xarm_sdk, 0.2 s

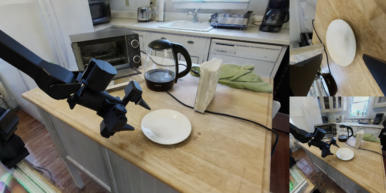R 260 -310 69, 54 -56 -62, -44 45 -78, 86. Camera -66 -533 408, 71 44 -55, 50 -86 -3
arm.set_servo_cartesian([260.4, -309.7, 69.4, -128.6, -0.1, -135.9])
arm.set_gripper_position(850)

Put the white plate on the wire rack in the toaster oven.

arm.set_servo_cartesian([265.8, -316.7, 65.2, -128.6, -0.3, -135.9])
